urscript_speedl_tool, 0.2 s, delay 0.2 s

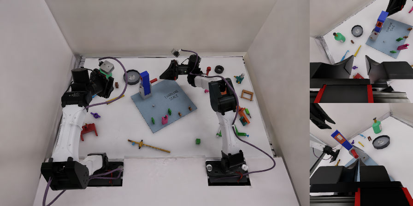R 29 816 648, -100 -1 -3, -3 51 86, 2. L -226 695 497, 37 54 76, 86 12 -50, 42. Camera 950, -1 87 50, 100 1 0

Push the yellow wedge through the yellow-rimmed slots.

speedl(in_tool([0.000, 0.000, 0.000, 0.00, 0.00, 0.00]), a=5) # right
rq_move(251) # right
speedl(in_tool([-0.122, -0.036, 0.071, -0.61, -0.08, 0.26]), a=5) # left
rq_move(137) # left
